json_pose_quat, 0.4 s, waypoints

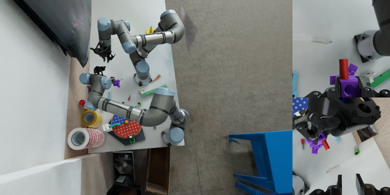R 249 -402 378, 26 16 -95, 72 -69 8, 26. L 273 -284 251, -45 -10 -89, -87 28 41, 27. Camera 219 244 1429, -11 -24 -96, -91 42 0
{"right": {"position": [0.249, -0.402, 0.378], "rotation": [0.022, -0.907, -0.391, -0.154], "gripper": 0.026}, "left": {"position": [0.273, -0.284, 0.251], "rotation": [0.217, 0.590, -0.771, -0.100], "gripper": 0.027}}

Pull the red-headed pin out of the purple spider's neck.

{"right": {"position": [0.280, -0.320, 0.369], "rotation": [0.038, -0.775, -0.588, -0.230]}, "left": {"position": [0.302, -0.212, 0.308], "rotation": [0.272, 0.721, -0.608, -0.190], "gripper": 0.000}}
